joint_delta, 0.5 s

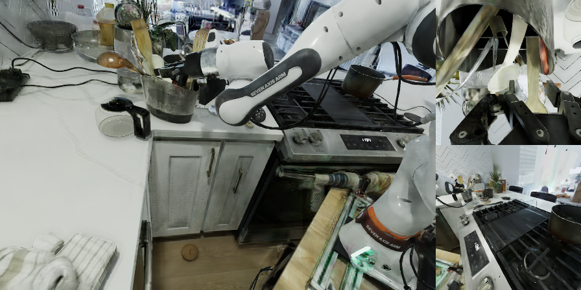R joints 20 20 -7 -118 -4 208 5, 760 202 183, 90 24 -38, -26 97 -1, 46. Camera 214 620 451, 43 -65 -63, -74 -65 16

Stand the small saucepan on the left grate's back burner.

R510350497382510431476499
